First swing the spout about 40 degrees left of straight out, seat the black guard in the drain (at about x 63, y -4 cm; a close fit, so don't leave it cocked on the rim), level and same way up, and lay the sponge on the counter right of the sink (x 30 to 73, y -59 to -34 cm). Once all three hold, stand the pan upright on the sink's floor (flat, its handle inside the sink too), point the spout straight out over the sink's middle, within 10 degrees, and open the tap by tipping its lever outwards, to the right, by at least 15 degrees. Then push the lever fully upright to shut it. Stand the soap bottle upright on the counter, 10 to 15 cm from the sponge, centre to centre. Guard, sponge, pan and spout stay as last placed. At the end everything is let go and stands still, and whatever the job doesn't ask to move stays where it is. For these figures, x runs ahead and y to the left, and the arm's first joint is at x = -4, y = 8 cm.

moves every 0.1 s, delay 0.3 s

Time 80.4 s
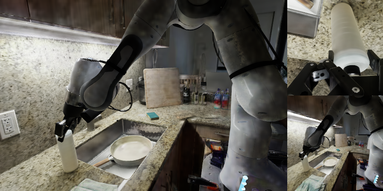C514 R415581390461592507483500402060e538463374

R504458495
R504468494
R504476493
R504480494
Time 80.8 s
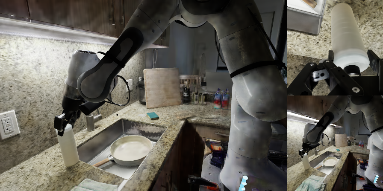C514 R415574392463592508481501402060e540461373

R503480494
R503480494
R504481495
R505486496
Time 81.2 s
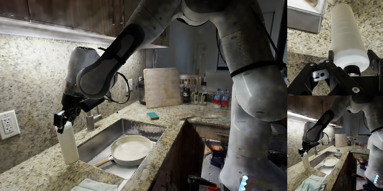C514 R415572392463592508481501402060e542460373

R506493498
R505499499
R503503500
R500503501
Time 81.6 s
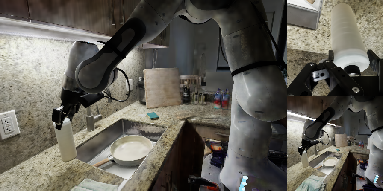C514 R415567390461592507482500402060e544459372

R498502501
R497501501
R496500500
R496500500
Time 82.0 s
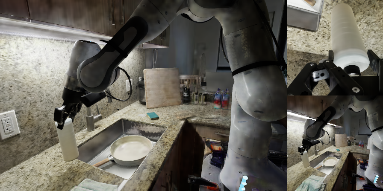C514 R417567390462592507483500402060e545458372

R496500500
R496500500
R496500500
R496500500
R504500505500501501490
R511500510500502501490
R531501524500506500490
R550501535500508500490
R567499547501511500490
R576496553501512500490
R579494556502514500490
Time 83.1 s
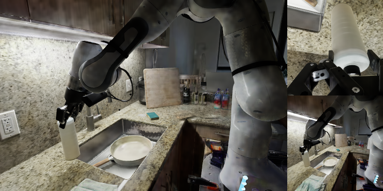C514 R419568394461592507480499402060e547457372

R577494557501514500490
R573494559501515500490
R569495560501515500490
R563495564501515500490
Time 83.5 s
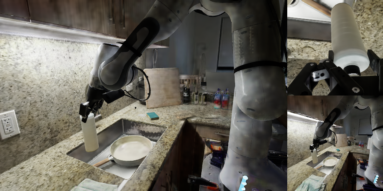C514 R436568411463592512467499405060e555453372

R559496565501515500490
R554496568501516500490
R551497570501516501490
R549497570501517501490
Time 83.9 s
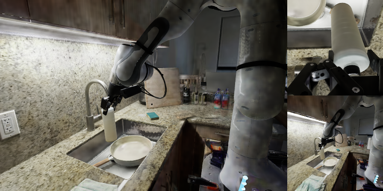C514 R455568431466592518453500412060e563450372

R549498571500517501490
R549499570500516500490
R548500570500516500490
R549501570500516500490
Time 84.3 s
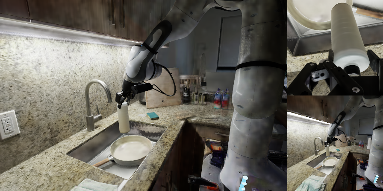C514 R470567453469592524438500421060e566450374

R550503569500516500490
R553504567500516499490
R555505566499516499490
R557505564499515499490
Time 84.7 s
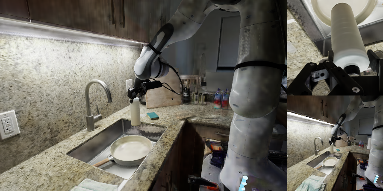C514 R484567471473592529427500432060e568450378

R559505563499515499490
R562505561499515499490
R563505560498515499490
R564505559498515499490
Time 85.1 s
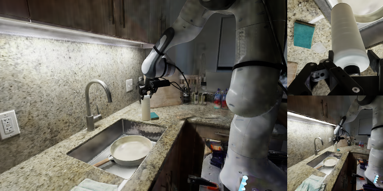C514 R504567493478591535415500447060e568452384

R564505559498515499490
R560508558498514499490
R557511556498513499490
R542521545498510499490
